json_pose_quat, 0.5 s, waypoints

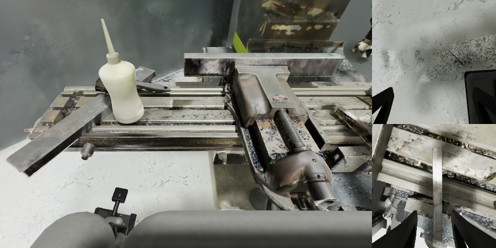R 356 -389 86, 40 14 -91, 32 -95 0, 38. L 279 308 -360, 47 16 -87, -9 -97 -23, 89. Base. Camera 63 61 362, 69 0 -72, 0 -100 1
{"right": {"position": [0.356, -0.389, 0.086], "rotation": [0.037, -0.963, -0.159, -0.213], "gripper": 0.038}, "left": {"position": [0.279, 0.308, -0.360], "rotation": [0.102, -0.964, 0.074, -0.235], "gripper": 0.089}, "base": [0.000, 0.000, 0.000]}

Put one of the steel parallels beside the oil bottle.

{"right": {"position": [0.354, -0.392, 0.083], "gripper": 0.039}, "left": {"rotation": [0.107, -0.964, 0.072, -0.231]}}
